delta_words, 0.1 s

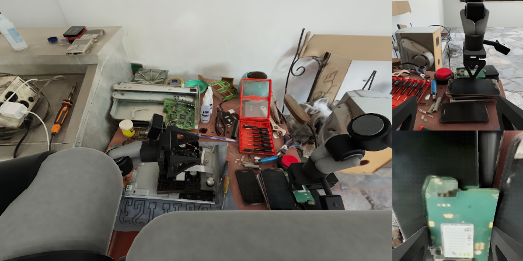R 328 508 250, 7 100 0, -100 7 -4, 53. L 3 360 280, 100 0 7, 7 1 -100, 70. Base. Camera 556, 1 72 69, 100 -1 0

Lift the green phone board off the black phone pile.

R right 2 up 4 near 1 tipaway 0 close 8 L open 2 B500500500
